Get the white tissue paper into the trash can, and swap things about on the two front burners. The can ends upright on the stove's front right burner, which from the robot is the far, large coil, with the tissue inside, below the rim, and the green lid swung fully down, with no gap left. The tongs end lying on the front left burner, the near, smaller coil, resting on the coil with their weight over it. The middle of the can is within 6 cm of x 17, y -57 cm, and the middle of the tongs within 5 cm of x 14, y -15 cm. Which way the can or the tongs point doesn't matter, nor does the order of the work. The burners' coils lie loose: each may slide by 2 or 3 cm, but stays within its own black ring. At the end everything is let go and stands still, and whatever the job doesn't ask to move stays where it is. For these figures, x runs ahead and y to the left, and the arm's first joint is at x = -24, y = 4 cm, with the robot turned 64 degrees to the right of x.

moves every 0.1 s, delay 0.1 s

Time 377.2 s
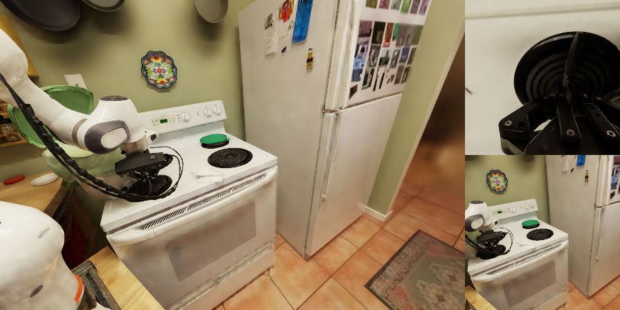C525 R405593393490597522409500458010e395463285

R499502501
R499501501
hold
hold
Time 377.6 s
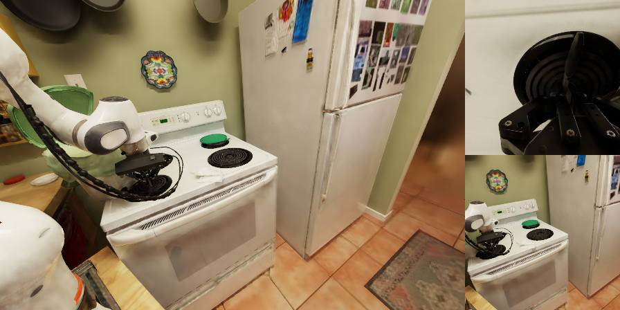C525 R405593393490597522409500458010e396463286

hold
R500500501500500500524
R500500501500500500524
R501500501500500500524
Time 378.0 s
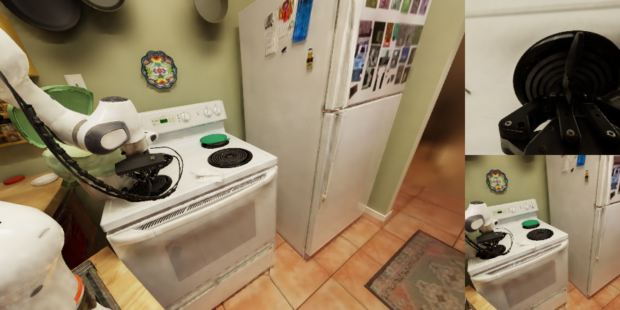C525 R404593393489597522409500458014e396463286

R501499501500500499516
R501499500500500500507
hold
hold
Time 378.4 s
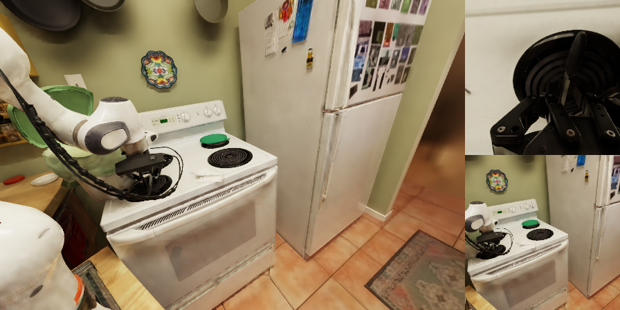C525 R405593394490597522409500458034e396463286

hold
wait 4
R507478501
R513457502
R515443502496504502500
